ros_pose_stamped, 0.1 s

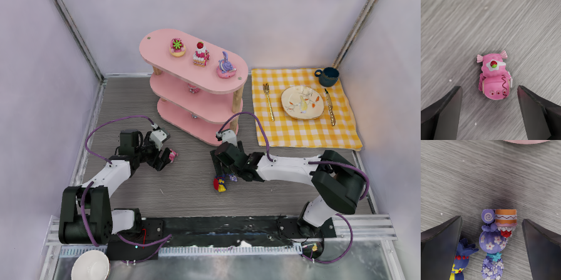R 243 -31 47, 64 25 -73, 36 -93 0, 69. L 283 219 51, 54 -57 -62, -73 -68 -2, 65. Camera -174 26 955, 50 0 -87, -1 -100 -1
right_pose: {position: {x: 0.2433, y: -0.0310, z: 0.0466}, orientation: {x: -0.914, y: -0.170, z: -0.363, w: 0.070}}
right_gripper: {position: 0.0689}
left_pose: {position: {x: 0.2830, y: 0.2189, z: 0.0514}, orientation: {x: 0.824, y: -0.360, z: 0.404, w: 0.167}}
left_gripper: {position: 0.0648}

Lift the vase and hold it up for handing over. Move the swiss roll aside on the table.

right_pose: {position: {x: 0.2492, y: -0.0315, z: 0.0388}, orientation: {x: -0.915, y: -0.179, z: -0.354, w: 0.071}}
right_gripper: {position: 0.0699}
left_pose: {position: {x: 0.2824, y: 0.2159, z: 0.0376}, orientation: {x: 0.831, y: -0.354, z: 0.398, w: 0.161}}
left_gripper: {position: 0.0652}
